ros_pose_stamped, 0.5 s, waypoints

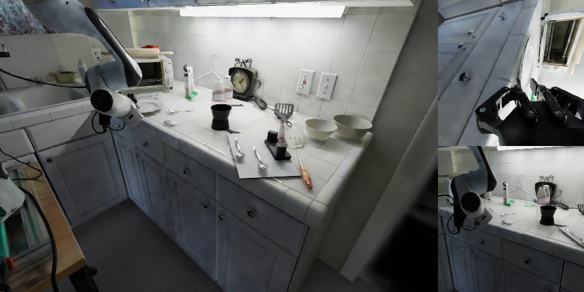R 552 185 40, 61 66 -45, 30 33 90, 27. Camera 133 -776 419, 62 60 -51, 70 -71 1
pose: {position: {x: 0.5516, y: 0.1847, z: 0.0399}, orientation: {x: 0.310, y: 0.792, z: 0.491, w: 0.190}}
gripper: {position: 0.0274}

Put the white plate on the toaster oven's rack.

pose: {position: {x: 0.5726, y: 0.2083, z: 0.0272}, orientation: {x: 0.315, y: 0.793, z: 0.487, w: 0.189}}
gripper: {position: 0.0277}
